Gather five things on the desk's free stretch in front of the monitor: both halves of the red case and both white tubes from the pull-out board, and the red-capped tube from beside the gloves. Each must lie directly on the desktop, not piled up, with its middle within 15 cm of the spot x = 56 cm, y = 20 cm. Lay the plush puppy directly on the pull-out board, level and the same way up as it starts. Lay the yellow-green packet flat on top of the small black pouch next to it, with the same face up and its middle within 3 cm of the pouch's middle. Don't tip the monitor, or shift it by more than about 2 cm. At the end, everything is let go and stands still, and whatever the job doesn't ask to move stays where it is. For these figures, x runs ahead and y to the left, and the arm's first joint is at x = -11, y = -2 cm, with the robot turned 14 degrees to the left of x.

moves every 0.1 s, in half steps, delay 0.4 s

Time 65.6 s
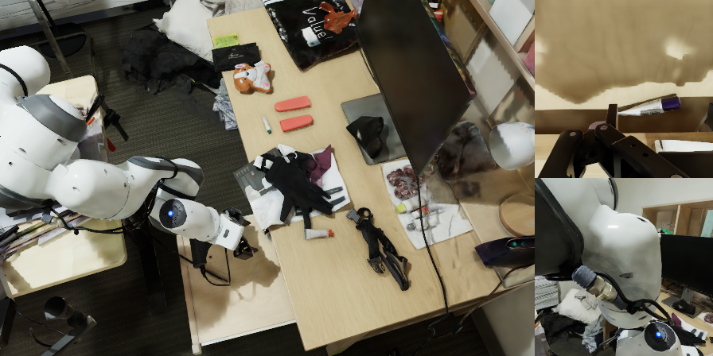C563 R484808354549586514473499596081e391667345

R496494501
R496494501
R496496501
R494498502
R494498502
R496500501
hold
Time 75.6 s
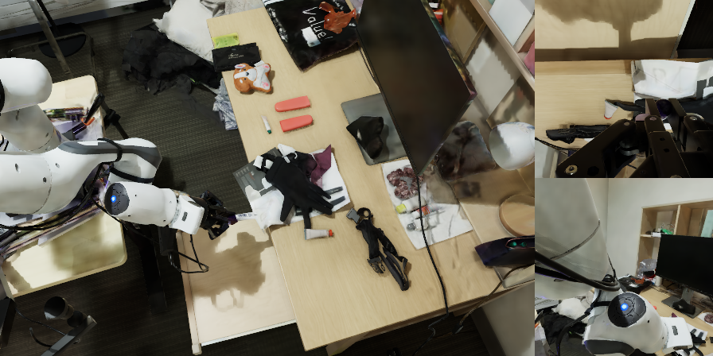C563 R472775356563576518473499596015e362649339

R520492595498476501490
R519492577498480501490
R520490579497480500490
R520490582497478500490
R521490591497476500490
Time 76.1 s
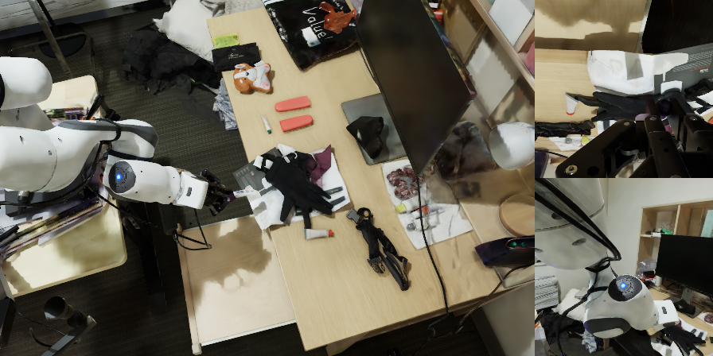C563 R470771373557578525462498592015e366642345

R519492575497480500490
R522492575497480500490
R524490578497478500490
R529492587496476498490
R526492571499480498490
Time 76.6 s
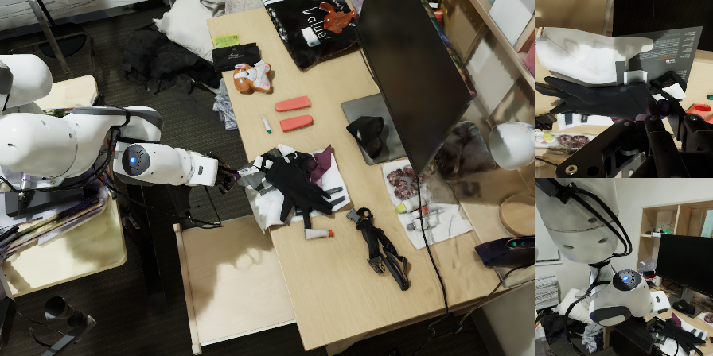C563 R473771387554578531452498588015e372642348

R527494576499478498490
R527494578499478498490
R530496589499476498490
R529496574499480498490
R530498579499478498490
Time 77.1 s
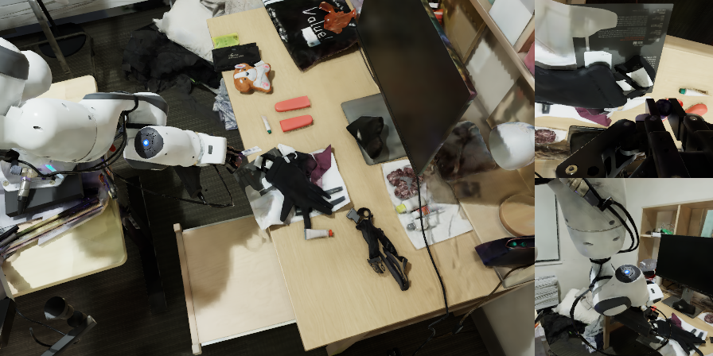C563 R475771404550579537443498582015e380642354

R530500581499478498490
R531502590500476500490
R529504574500480500490
R530504579502478499490
R531506583502478499490
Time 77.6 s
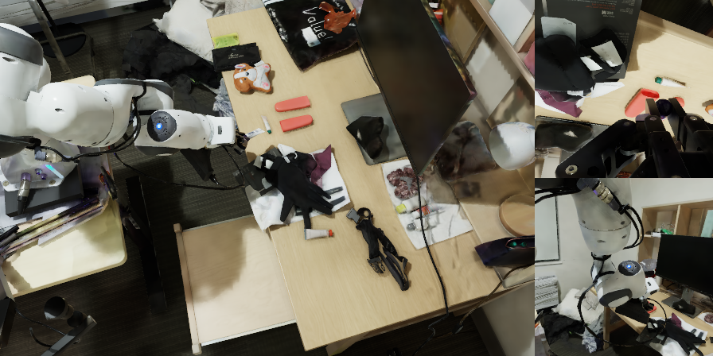C563 R478770418546579541434499575015e386642359

R531508593502476499490
R529508577502478499490
R530512581502478499490
R531516583502478499490
R531520590502476499490
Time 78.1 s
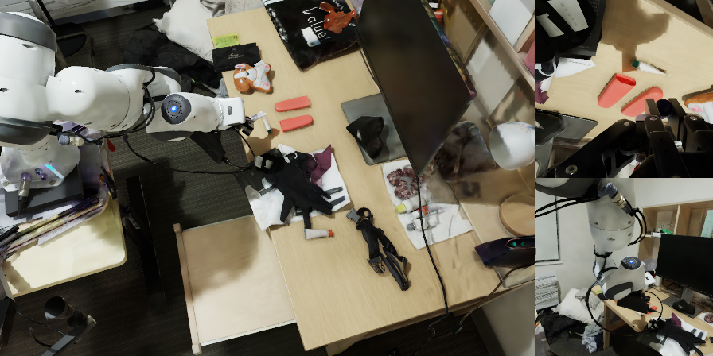C563 R481770433541579545426499568015e392643365

R532534595502474499490
R533548592503474497490
R530550576503478497490
R528568560503480497490
R524576545503482497490
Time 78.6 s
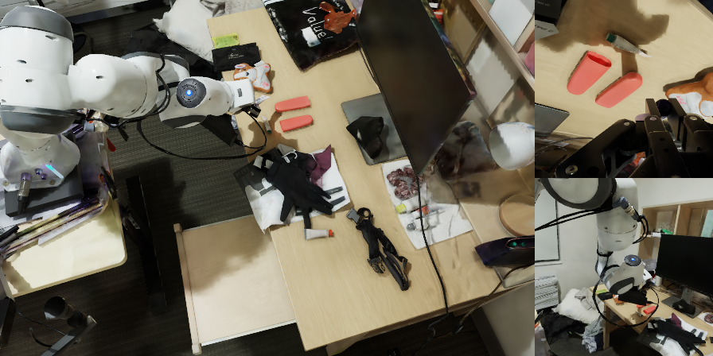C563 R484771448536580549420499560015e398646371

R521570532503484497490
R517566525503488497490
R517560517502488496490
R515554516502490496490
R514542514501490494490
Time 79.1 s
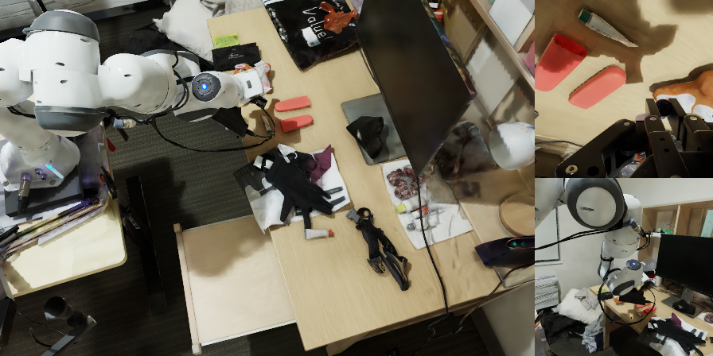C563 R486779460531580552415498553015e406654377

R513536513502490493490
R512532511502492493490
R510530510502492493490
R510532510502492493490
R509526511502492493490
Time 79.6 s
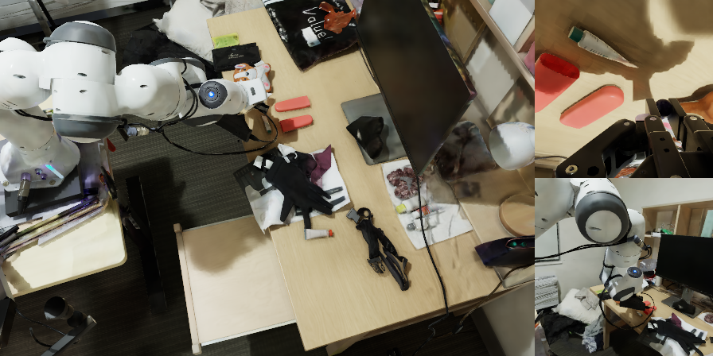C563 R487788461529580553414497552015e410660378

R509526511502492493490
R509528511502490493490
R509524511502490493490
R509520511503490495490
R508516509503492495490
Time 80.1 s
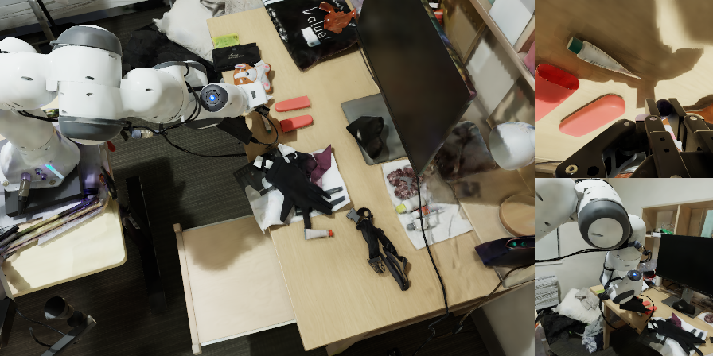C563 R487792461529580552414497552015e412664378

R508514509503492495490
R505512509502492493490
R505510509502492493490
R505510509502492496490
R504508505
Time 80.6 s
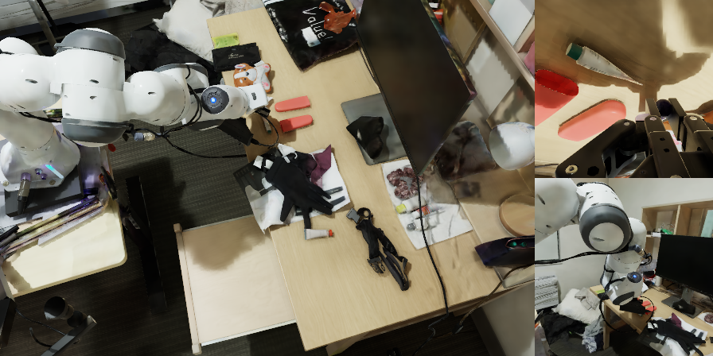C563 R488793462529580553414497551015e413666378

R504502502
hold
R499496498
R496496501
R496496501
